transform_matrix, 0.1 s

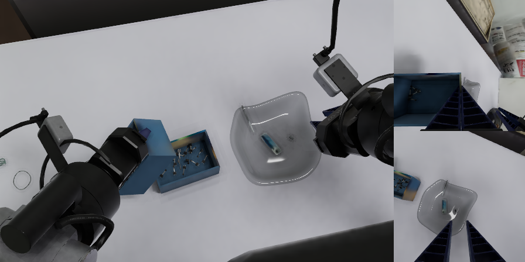R 351 -211 140, 47 24 -85, 46 -89 0, 26. L 383 66 150, 64 -46 -62, 29 -60 74, 3. Camera 142 36 872, 30 -7 -95, -21 -98 0
right matrix: 0.756 0.455 0.470 0.351 0.388 -0.890 0.238 -0.211 0.526 0.003 -0.850 0.140; gripper: 0.026
left matrix: 0.715 0.286 0.638 0.383 0.651 -0.604 -0.459 0.066 0.254 0.744 -0.618 0.150; gripper: 0.003

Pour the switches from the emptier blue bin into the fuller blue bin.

right matrix: 0.756 0.454 0.471 0.351 0.387 -0.891 0.237 -0.211 0.527 0.003 -0.850 0.140
left matrix: 0.748 0.366 0.553 0.389 0.653 -0.551 -0.519 0.061 0.115 0.750 -0.651 0.167; gripper: 0.000
